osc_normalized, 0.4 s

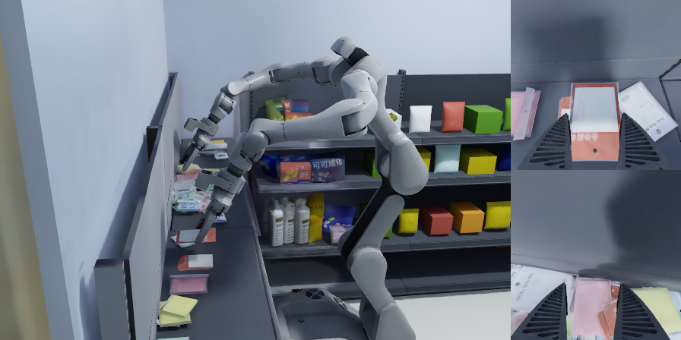R 659 -282 82, 57 9 -82, 15 -99 0, 88. L 580 395 77, 49 2 -87, -1 -100 -3, 89. Camera 530 1853 827, -9 -94 -34, -100 9 0

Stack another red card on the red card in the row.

[-0.001, 0.001, 0.000, 0.000, 0.000, 0.000, -0.46, 0.013, 0.189, -0.228, 0.005, -0.004, 0.011, -0.39]
